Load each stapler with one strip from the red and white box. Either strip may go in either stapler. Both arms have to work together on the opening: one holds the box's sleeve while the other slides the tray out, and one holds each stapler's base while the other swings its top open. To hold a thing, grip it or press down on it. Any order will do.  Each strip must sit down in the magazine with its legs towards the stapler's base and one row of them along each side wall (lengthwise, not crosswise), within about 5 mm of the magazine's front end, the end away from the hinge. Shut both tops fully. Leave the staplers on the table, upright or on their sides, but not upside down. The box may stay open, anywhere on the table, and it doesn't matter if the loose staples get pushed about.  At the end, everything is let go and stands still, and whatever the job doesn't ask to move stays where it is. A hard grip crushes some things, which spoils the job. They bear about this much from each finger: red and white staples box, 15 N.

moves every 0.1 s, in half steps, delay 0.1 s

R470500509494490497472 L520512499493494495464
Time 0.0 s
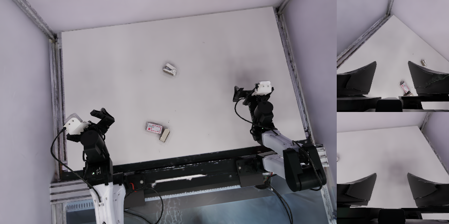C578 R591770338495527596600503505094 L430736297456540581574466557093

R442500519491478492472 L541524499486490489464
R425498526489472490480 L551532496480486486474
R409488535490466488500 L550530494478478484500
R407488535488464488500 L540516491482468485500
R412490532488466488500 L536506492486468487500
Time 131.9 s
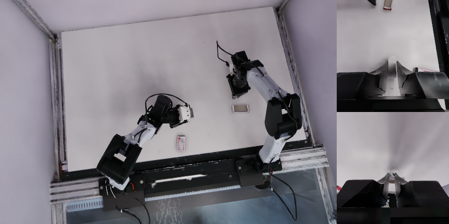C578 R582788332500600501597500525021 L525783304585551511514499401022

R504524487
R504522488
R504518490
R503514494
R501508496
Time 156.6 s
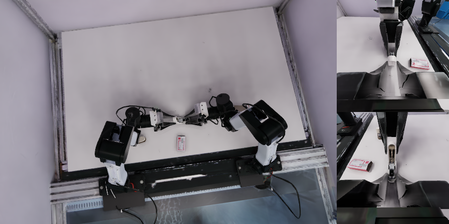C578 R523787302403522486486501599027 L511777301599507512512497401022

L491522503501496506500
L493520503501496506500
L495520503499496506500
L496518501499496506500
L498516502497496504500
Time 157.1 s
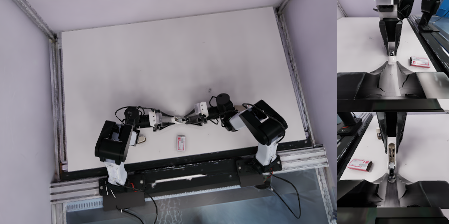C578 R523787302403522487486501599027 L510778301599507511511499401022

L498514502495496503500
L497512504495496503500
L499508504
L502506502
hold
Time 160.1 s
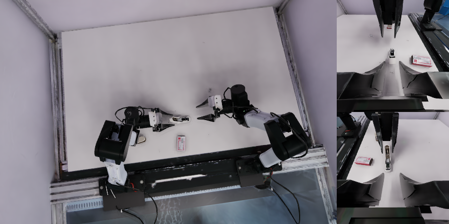C578 R536775308403524491491498600046 L509780301599509513513499401037

R525516522484512451500 L498504500
R526530527483518442500
R528534527484520438500
R528534527486520437500
R526534527486520437500
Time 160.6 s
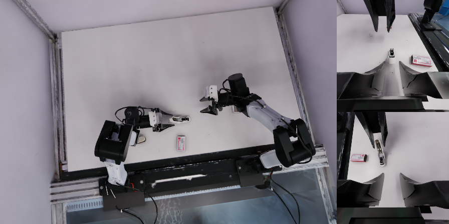C578 R539773317412547498500505600046 L509780301599509513513498401037

R526538527485520435500
R528540527485522435500
R530538529485522435500
R530532529485522435500
R532530530485524435500
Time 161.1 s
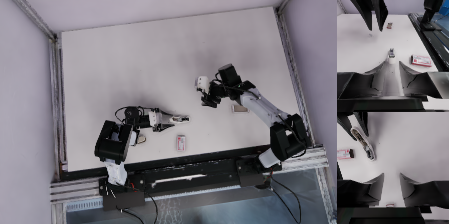C578 R541775325432573503513507599046 L509780301599509513513498401037

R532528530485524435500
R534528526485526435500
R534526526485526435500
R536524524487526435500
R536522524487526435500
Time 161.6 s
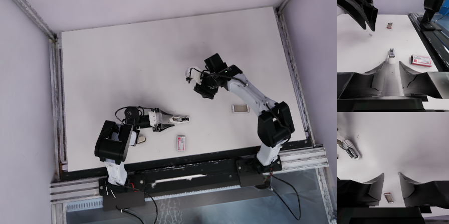C578 R543777335461592505527506596046 L509780301599509513513498401037

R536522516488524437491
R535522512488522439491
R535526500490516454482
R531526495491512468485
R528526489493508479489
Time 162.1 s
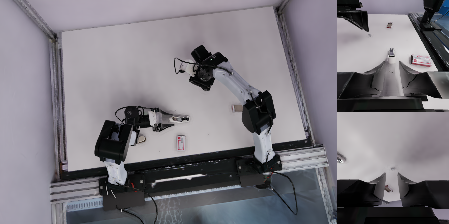C578 R546781341489599503539502592031 L509780301599509513513498401037

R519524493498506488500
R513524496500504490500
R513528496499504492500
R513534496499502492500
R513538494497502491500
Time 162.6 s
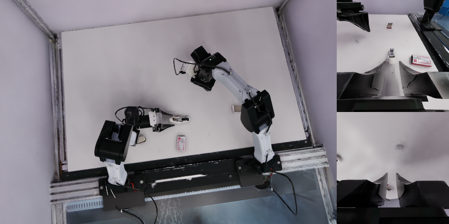C578 R548782341493600502540501592024 L509780301599509513513498401037

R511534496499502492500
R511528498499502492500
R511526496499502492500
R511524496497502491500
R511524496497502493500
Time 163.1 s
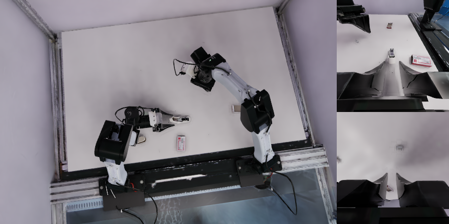C578 R548783341493600502540501592024 L509780301599509513513498401037

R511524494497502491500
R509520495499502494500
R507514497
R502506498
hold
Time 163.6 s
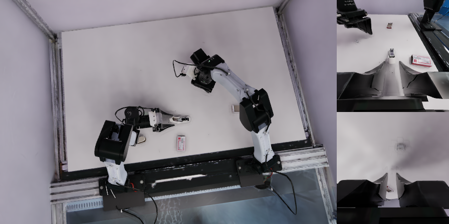C578 R550786340496600501540501592024 L509780301599509513513498401037

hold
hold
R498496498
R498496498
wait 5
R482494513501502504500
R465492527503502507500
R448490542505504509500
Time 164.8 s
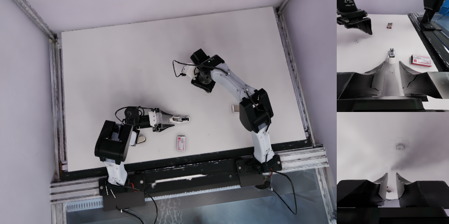C578 R549786341496600502541500591024 L509780301599509513513498401037

R441492549504504511500
R455498527501502508500
R459498515497500508500
R460496509497500508500
R455494517499500508500
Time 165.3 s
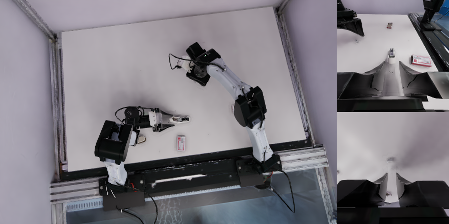C578 R543786349492600506544498590024 L509780301599509513513498401037

R462496512499500508500
R466500507497500506500
R471502503497500506500
R469502505497498506500
R474502500497498506500
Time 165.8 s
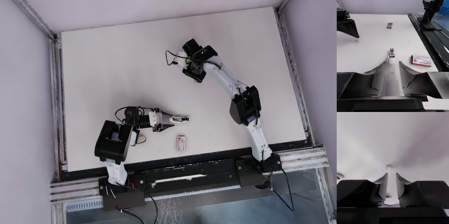C578 R538785352490599507545498589024 L509780301599509513513498401037

R476504498497498506500
R478508496
R476510498
R474514500
R476510500
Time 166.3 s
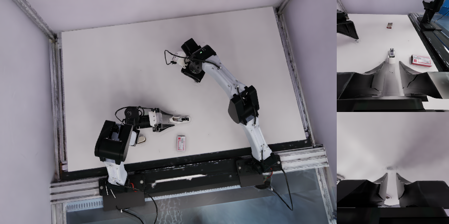C578 R537786353489599506545499589024 L509780301599509513513498401037

R478504498
R482498499
R482496499
R482498499
R482496499
R484498499
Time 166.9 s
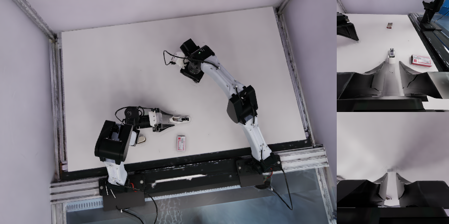C578 R536787353489599506545499589024 L509780301599509513513498401037

R490502498
R496504497
R500504498
hold
hold
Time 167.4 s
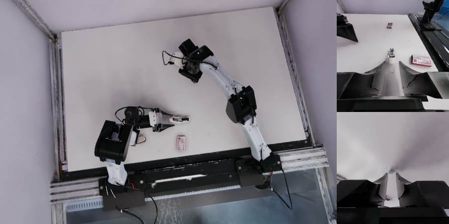C578 R534787353487599506544501590024 L509780301599509513513498401037

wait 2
R500500500
R498500500
R496502497
R494504497
R496506497
R496508497
R498512498
R498514500
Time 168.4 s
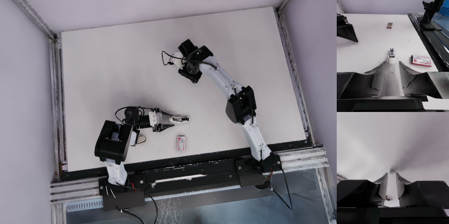C578 R533787352487599505544501590024 L509780301599509513513498401037

R500514498
R500512498
R501512496
R501510496
R501510496
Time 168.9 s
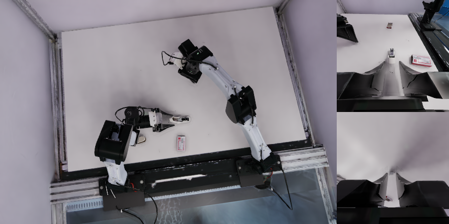C578 R533788353487599506544501590024 L509780301599509513513498401037

R501508496
hold
hold
R499496504
R502496502
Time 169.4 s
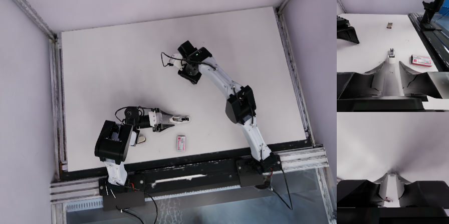C578 R533790352487599505544501590024 L509780301599509513513498401037

R502496502
R502496502
R502494502
R502494502
R502494502
R502494502
R502494500
R502494502
R502494502
R502494500
R502494502502500500494
R502494502502500500494
R502494502502500500489
R502494500502500500490
R500494500500500500491
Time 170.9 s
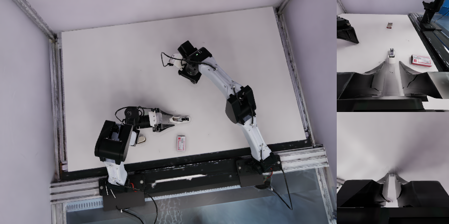C578 R533790352487599505544501590014 L509780301599509513513498401037

R500494500500500500494
R500494500500500500495
R500494502502500500495
R500494502502500500504
R500494502
